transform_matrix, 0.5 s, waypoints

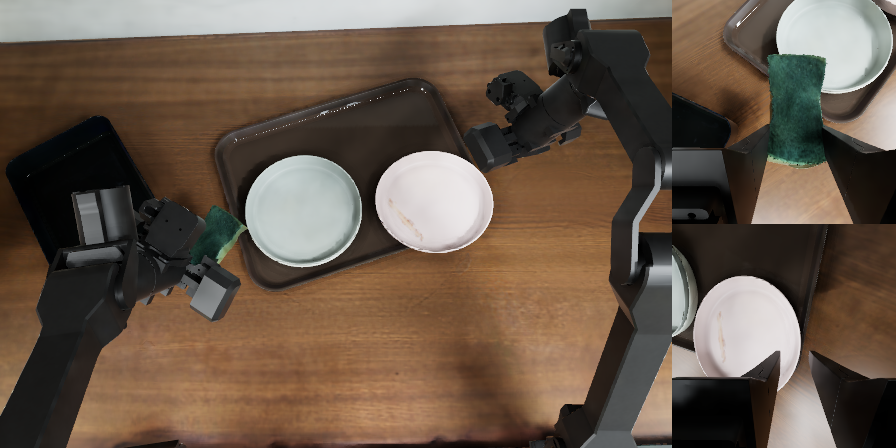R 431 -216 84, 1 34 -94, 40 -86 -31, 26. L 295 227 102, 45 -24 -86, -57 -82 -6, 39. Camera 67 26 791, 36 1 -93, -4 -100 -2
right matrix: 0.916 0.402 0.009 0.431 0.375 -0.861 0.345 -0.216 0.146 -0.312 -0.939 0.084; gripper: 0.026
left matrix: 0.691 -0.569 0.447 0.295 -0.517 -0.820 -0.244 0.227 0.505 -0.062 -0.861 0.102; gripper: 0.039

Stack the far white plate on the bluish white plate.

right matrix: 0.917 0.399 -0.008 0.432 0.378 -0.863 0.334 -0.223 0.126 -0.309 -0.943 0.074
left matrix: 0.693 -0.567 0.445 0.295 -0.516 -0.821 -0.243 0.227 0.504 -0.062 -0.862 0.102; gripper: 0.029
